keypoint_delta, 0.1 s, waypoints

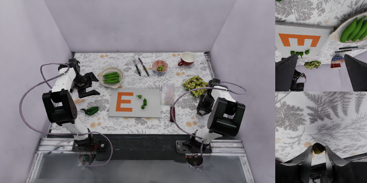R 383 896 394, 3 100 4, 88 -1 -48, 23. L -272 801 532, 27 96 13, -22 -7 97, 93. Camera 934, -1 85 53, 100 2 0

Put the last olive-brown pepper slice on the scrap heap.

R501489501505499499493500506 L501500501498500503500500494
